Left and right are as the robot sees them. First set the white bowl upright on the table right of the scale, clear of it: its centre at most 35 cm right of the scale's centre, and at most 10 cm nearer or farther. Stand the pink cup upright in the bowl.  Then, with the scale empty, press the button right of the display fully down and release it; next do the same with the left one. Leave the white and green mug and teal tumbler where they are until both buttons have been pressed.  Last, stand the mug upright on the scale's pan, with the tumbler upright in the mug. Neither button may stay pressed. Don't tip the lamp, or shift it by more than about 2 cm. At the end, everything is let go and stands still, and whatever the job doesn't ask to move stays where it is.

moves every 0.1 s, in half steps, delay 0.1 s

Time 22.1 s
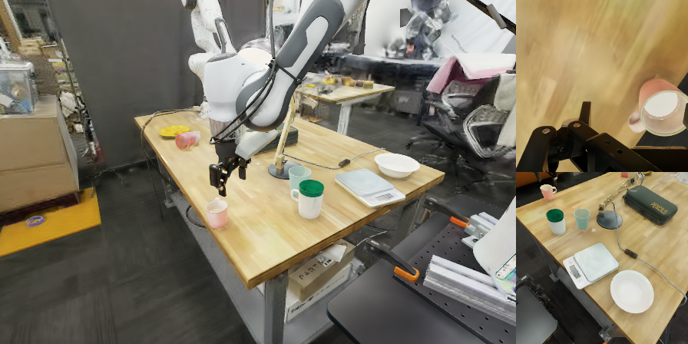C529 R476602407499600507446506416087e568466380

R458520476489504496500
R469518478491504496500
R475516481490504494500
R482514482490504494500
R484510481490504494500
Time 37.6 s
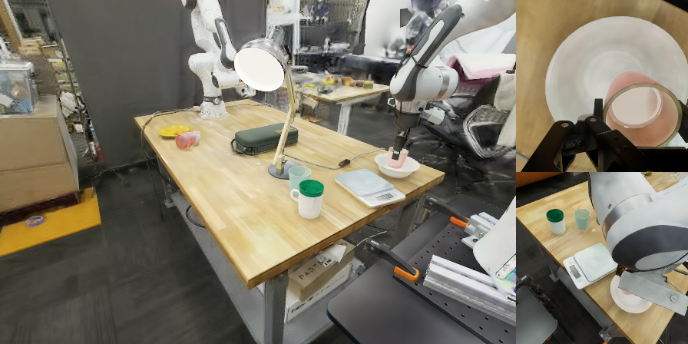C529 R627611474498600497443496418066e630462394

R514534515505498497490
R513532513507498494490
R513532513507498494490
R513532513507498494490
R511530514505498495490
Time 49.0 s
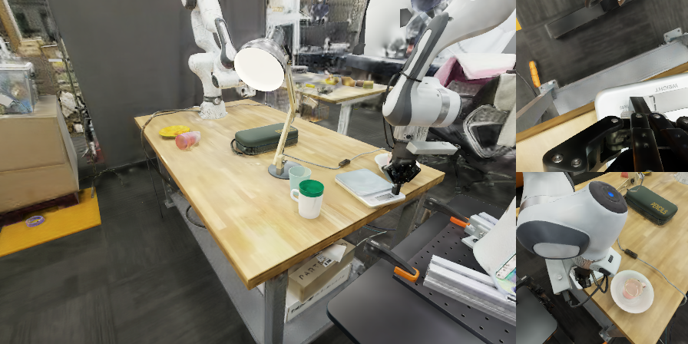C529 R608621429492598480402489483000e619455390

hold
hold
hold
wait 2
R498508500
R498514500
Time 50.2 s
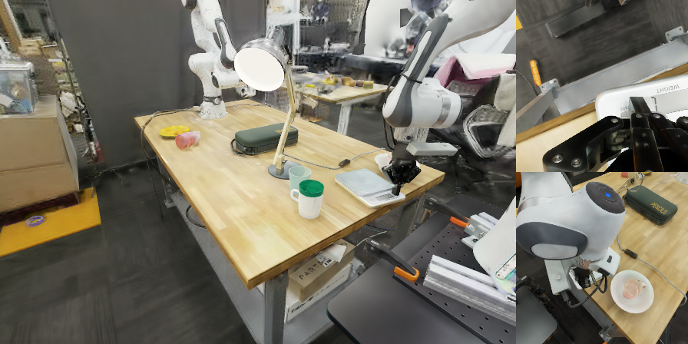C529 R608622429493598481402490483000e619456390

R497524505
R497520507
R497518507
R497518507
R497518507
R497518507
R497516507
R497516507
R497516507
R497516507
R497516507
R497516507
R495492507
R493466506
R466458495
R441452484
R426450471
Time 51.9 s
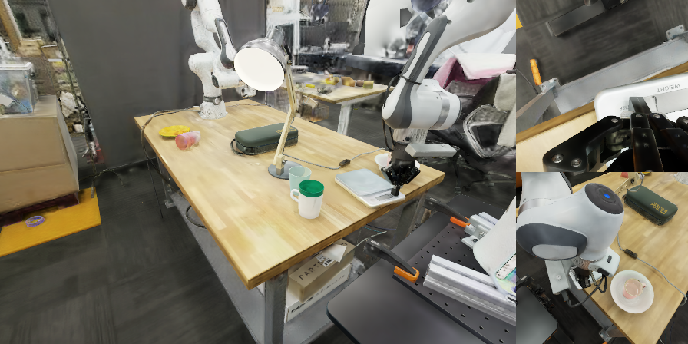C529 R606622430493598482402490483000e617456390

R413454458
R414458451
R420462452
R436478459
R451492466
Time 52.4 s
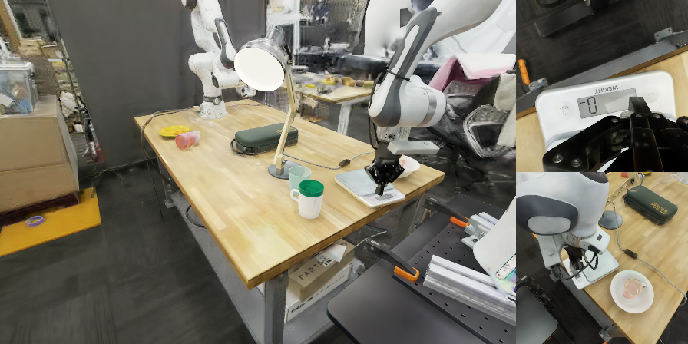C529 R591619425494598481402490482000e612454388

R472498475
R484508483
R492514490
R496518491
R496516493
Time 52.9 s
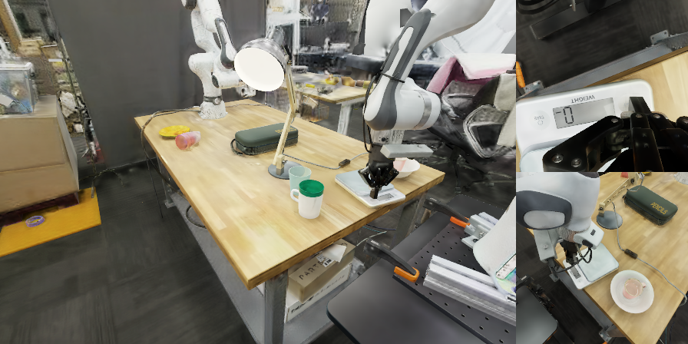C529 R587621422494598481402490482000e609454389

R497514497
R498514498
R498514502
R497516503
R497516503
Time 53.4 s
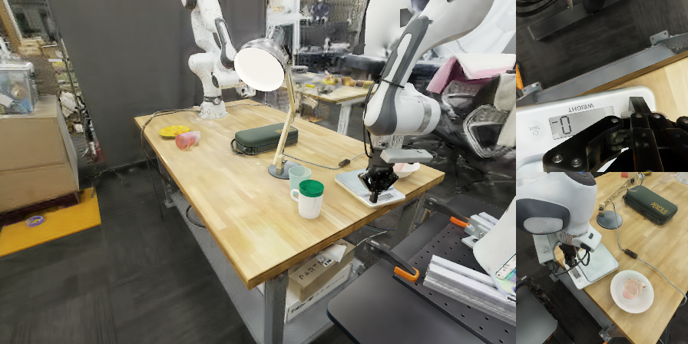C529 R587623421493598481402490482000e609455389

R497516505
R497516505
R497516505
R497516505
R497516505
R497516503
R497516503
R497516505
R497516505
R497516505
R497516503
R497516505
R497516505
R497490503
R495466503
R471430500502498500500
R446396496504496499500
R417374484506490499500
R397362471508488498500
R400380463508488498540
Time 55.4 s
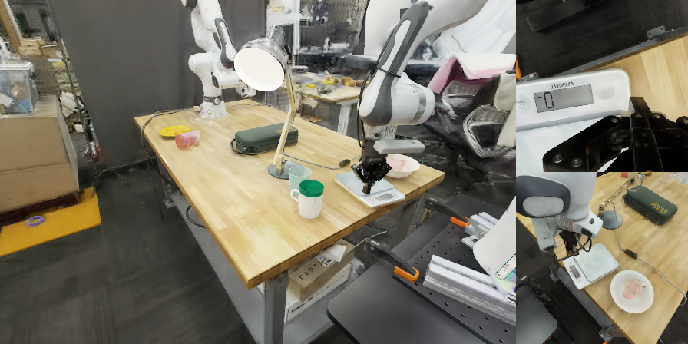C529 R577612424494599485403491477000e605450382

R409402459507488496540
R422424460507490496540
R424446463505490497540
R425458465507488496540
R425468467507486496540
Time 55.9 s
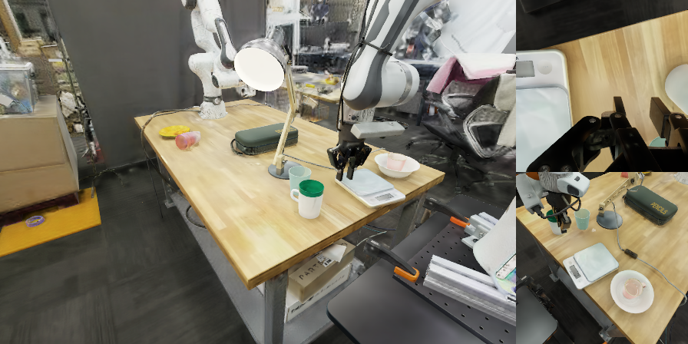C529 R558600420496600492405494469040e599443370

R423474474507486496540
R424480482507488496537
R432484488507490496528
R443488494505492497518
R461492498505494497509
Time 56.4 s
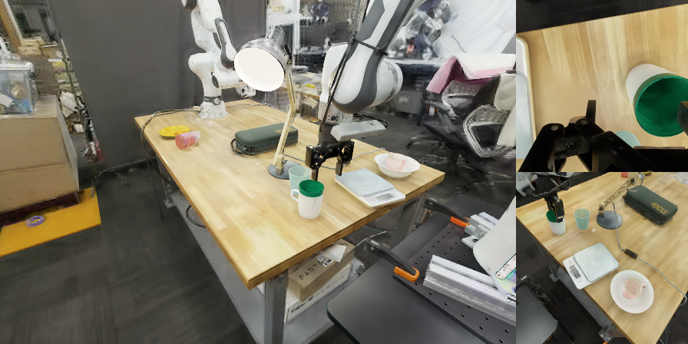C529 R544598415498600497408497461087e594442367

R471498500503494497500
R478500503
R480500502
R480500504502498500500
R480500504502496498500
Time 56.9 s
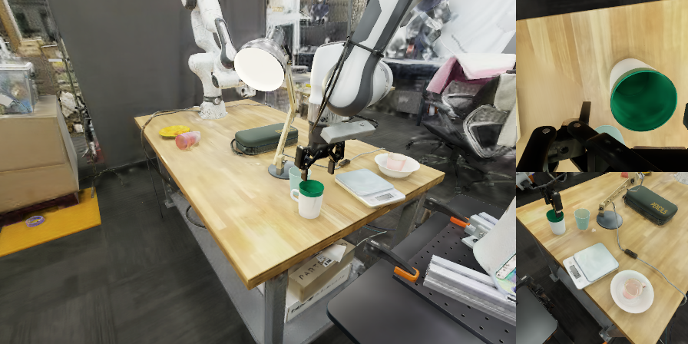C529 R538598414499600499409499458087e592443367

R482500502
R480500502
R486500503
R493498506
R499498506
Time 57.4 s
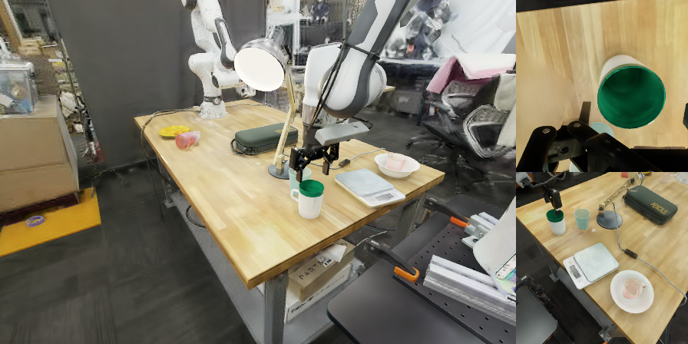C529 R535598414499600499410499457087e590444367

R503496505
R503496503
R503496503
R503496503
R504496501
R504498499
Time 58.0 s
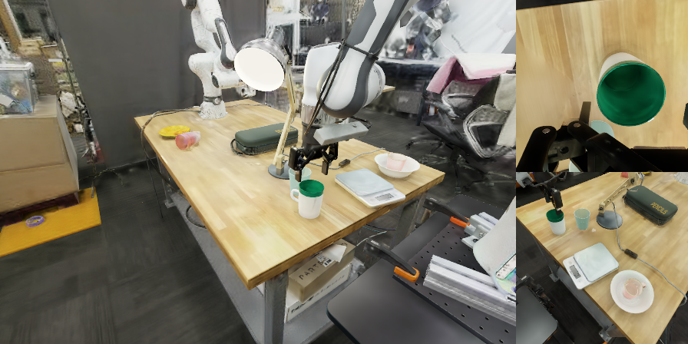C529 R535598414499600499410499457087e590444367

hold
hold
hold
hold
hold
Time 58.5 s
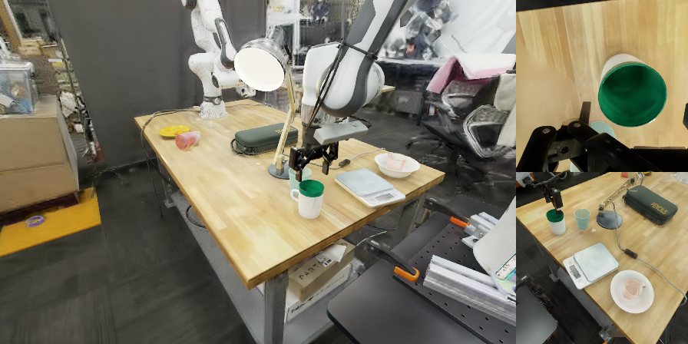C529 R535598414500600499410500457087e590444368

R500516500502498502500
R500534500
R498534498
R493544497
R490544500
R490542502
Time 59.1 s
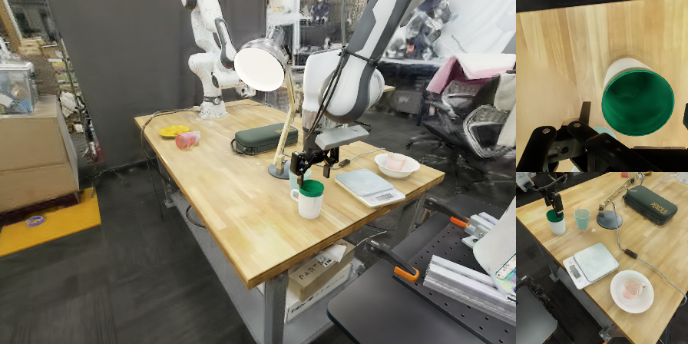C529 R537603414502600499410501456087e588446370

R489538505
R489534505
R489530505
R489528505
R488528503
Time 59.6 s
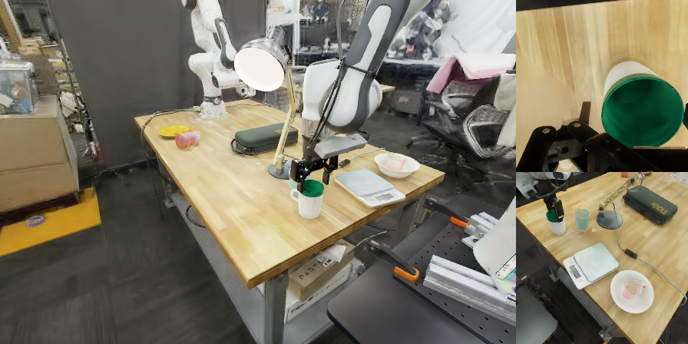C529 R537607414502600499410501456087e585449373

R488526503
R488522503
R488516503
R491510504
R491508504
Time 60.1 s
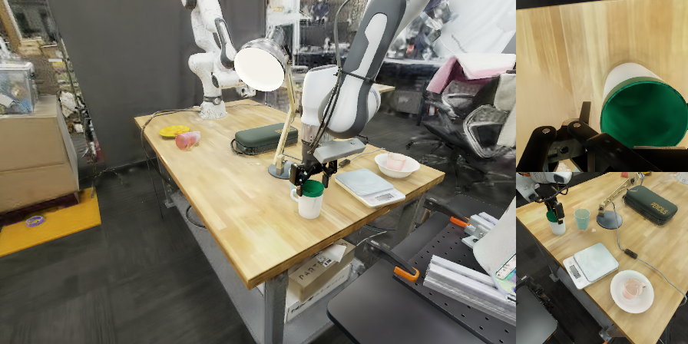C529 R536610414502600499410501456087e584450375

R491506504
R492506502
R496506499
R498504498
hold
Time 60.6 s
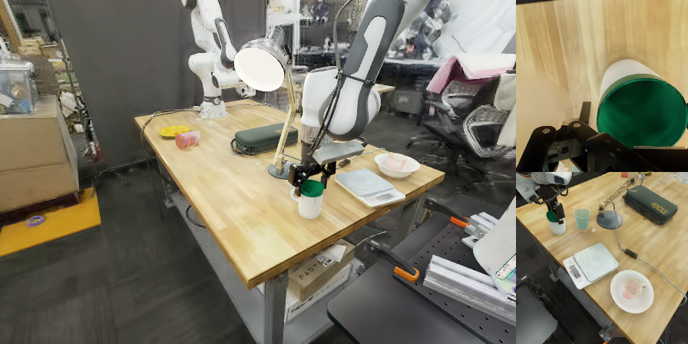C529 R535611414500600500410500456087e583451375

hold
hold
hold
R500498500500500500460
R500498500500500500460
R500496500500500500460
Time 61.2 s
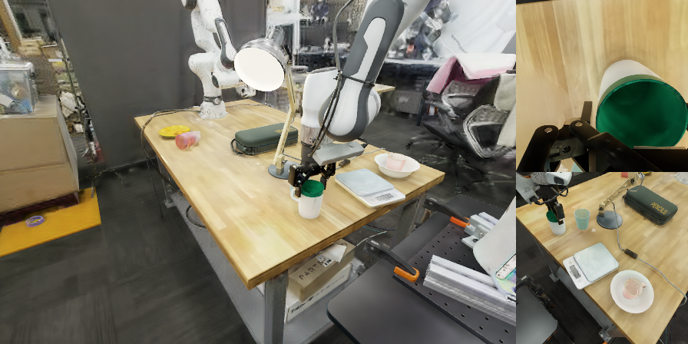C529 R535611414499600500410499456075e583451375

R500496500500500500460
R502496500500500500460
R502496500500500500460
R502478500
R502460500
R502438500
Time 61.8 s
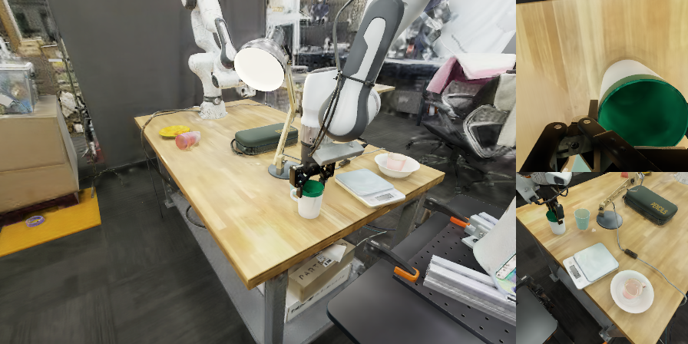C529 R535610415499600500410499456075e584450374

R503420497
R508432492
R513450487
R517470482
R518484480495498497460
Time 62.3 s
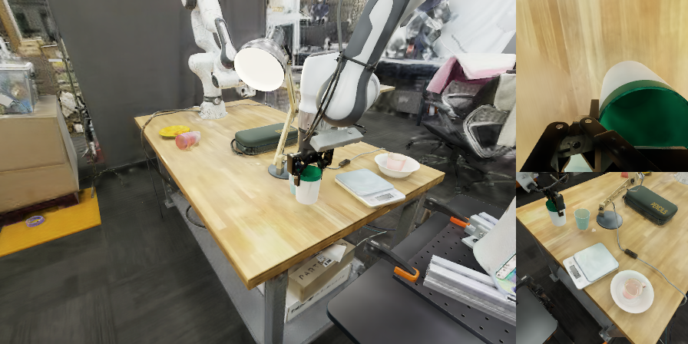C529 R533601417499600503410500457073e587446370

R517490482495498497460
R515492482496500499460
R512490487
R508490492
R505492497
